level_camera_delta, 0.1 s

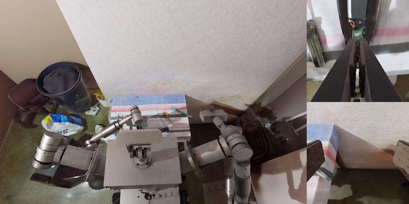R 364 1092 573, -4 62 78, 100 0 6, 78. L -123 1194 467, 0 100 0, 100 0 -6, 2. Camera 1241, -1 87 50, 100 1 0

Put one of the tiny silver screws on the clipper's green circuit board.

L500509498500500500498
